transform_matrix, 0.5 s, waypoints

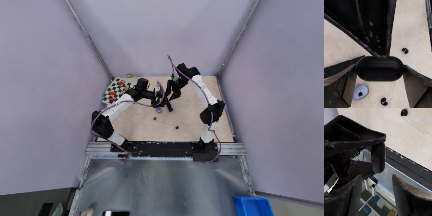R 288 -36 287, -4 66 -75, 1 -75 -66, 46. L 279 -1 248, 2 -91 -41, -100 -4 4, 69. Camera -186 -29 974, 49 4 -87, 1 -100 -4
right matrix: 0.999 0.007 -0.039 0.288 0.031 -0.753 0.658 -0.036 -0.024 -0.658 -0.752 0.287; gripper: 0.046
left matrix: 0.054 -0.998 0.016 0.279 -0.405 -0.037 -0.914 -0.001 0.913 0.042 -0.406 0.248; gripper: 0.069

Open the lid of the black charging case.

right matrix: 0.999 0.026 -0.041 0.288 0.046 -0.757 0.652 -0.017 -0.014 -0.653 -0.757 0.264
left matrix: 0.051 -0.999 0.017 0.279 -0.403 -0.036 -0.914 -0.001 0.914 0.040 -0.405 0.248; gripper: 0.027
